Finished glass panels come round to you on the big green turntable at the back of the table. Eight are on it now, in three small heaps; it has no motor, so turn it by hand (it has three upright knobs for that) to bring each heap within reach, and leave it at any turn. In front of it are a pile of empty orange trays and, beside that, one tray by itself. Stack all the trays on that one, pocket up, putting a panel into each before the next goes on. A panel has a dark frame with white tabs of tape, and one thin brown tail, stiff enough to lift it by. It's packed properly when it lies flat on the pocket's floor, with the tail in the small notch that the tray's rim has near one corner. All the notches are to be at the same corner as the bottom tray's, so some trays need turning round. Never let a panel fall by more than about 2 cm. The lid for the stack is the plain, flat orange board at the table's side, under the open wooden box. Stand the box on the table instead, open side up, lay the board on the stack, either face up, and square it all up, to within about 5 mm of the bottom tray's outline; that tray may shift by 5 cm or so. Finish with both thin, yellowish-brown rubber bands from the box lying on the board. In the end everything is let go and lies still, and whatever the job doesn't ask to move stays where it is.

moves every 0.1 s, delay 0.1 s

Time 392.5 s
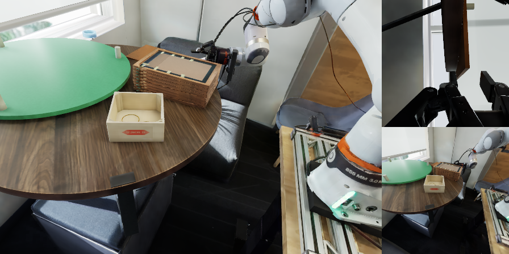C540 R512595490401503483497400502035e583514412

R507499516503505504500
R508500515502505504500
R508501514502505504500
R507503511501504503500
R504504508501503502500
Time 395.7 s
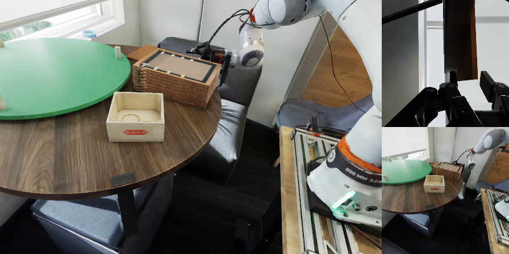C540 R507594489401500488500400500035e581513410

hold
hold
hold
hold
hold
R500501501500500501464
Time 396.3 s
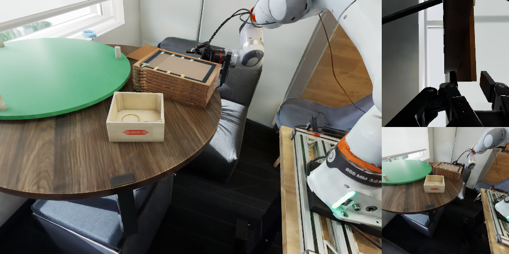C540 R507594489401501488499400500034e581512410

R500501501500500501464
R500501501500500501466
R500501501500500501476
R500501501500500500485
R500501501500499500493
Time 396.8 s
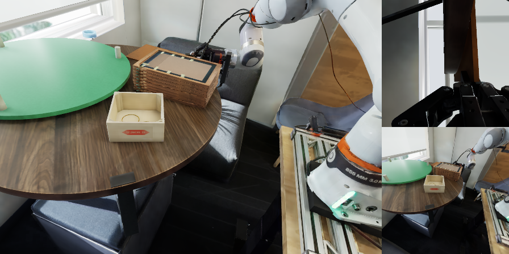C540 R507594489401500488500400500007e581512410

R500501501500499500493
R500501501500499500493
hold
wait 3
R500496500
R500491500
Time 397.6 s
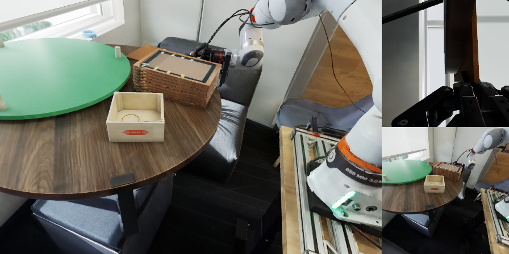C540 R507595489401501488499400500007e581513410

R501484501
R502478503
R503473504
R504470504
R503473502
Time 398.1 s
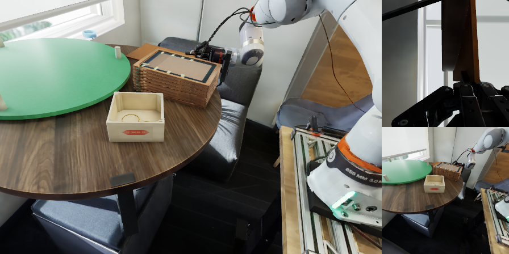C540 R507592491401500488500400499007e581512410

R502478499
R501483496
R501486495
R501487495
R501487496
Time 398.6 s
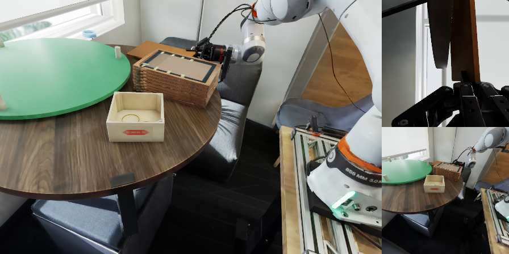C540 R507589492401501487500400499007e582511410

R501489496
R502493496
R502498496
R501501497
R500502498
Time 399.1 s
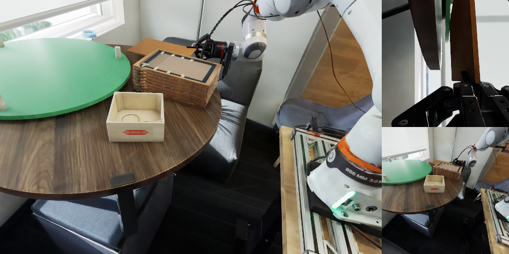C540 R508586491401501487499400501007e582508409

R498502499
R498501499
R498500500
hold
hold
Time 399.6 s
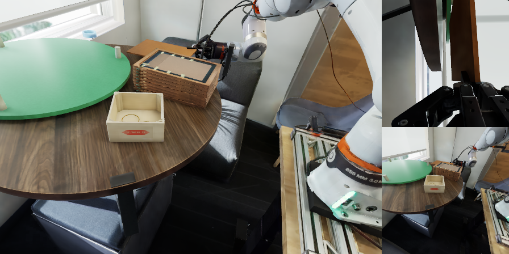C540 R508587490401501487499400501007e582508409

hold
hold
R501492501
R502483501
R503470500500499501493
R505460498499498501493
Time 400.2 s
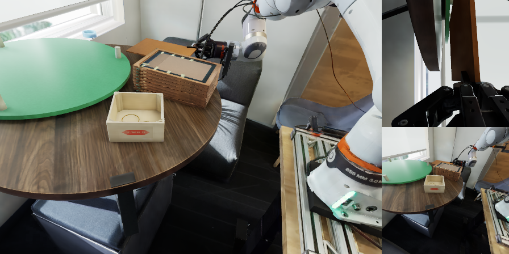C540 R507583491401500487500400499007e582505408

R508454496498497501493
R510451494497496501493
R512453488497496501493
R514455482497497501493
R517468467496497501493
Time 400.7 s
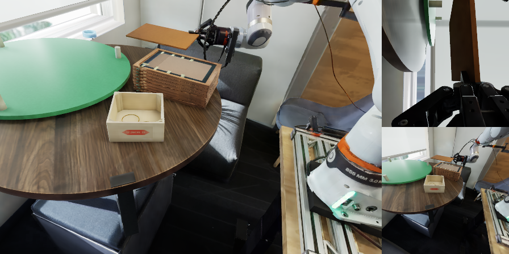C540 R509566489402499483502400498007e585496405

R520480454496498501493
R521490443496499500493
R521496438
R520496435498500501493
R520495435
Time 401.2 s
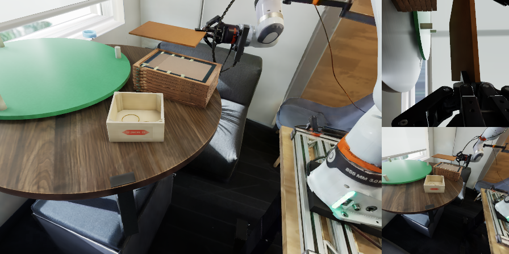C540 R515564473402498481502400502007e587485399

R521493436499499501493
R522492437
R523491439
R522490440
R521493443
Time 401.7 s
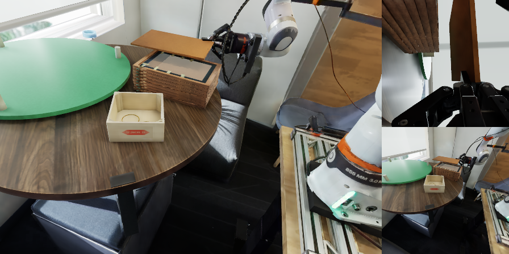C540 R522564451402497479502400502007e590475391

R520497446500500501493
R515504461
R510510475
R506508489
R504504497
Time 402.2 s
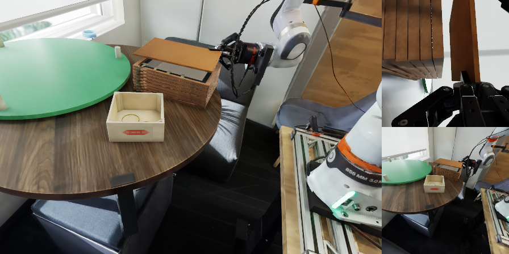C540 R526567436402496479503400503007e593469386

R502500502
R502499504
R502499504
R502499504
R501499503
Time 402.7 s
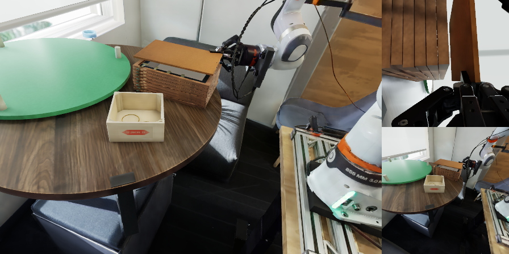C540 R527567436402496480503400503007e593469386

R500499502
hold
hold
hold
hold
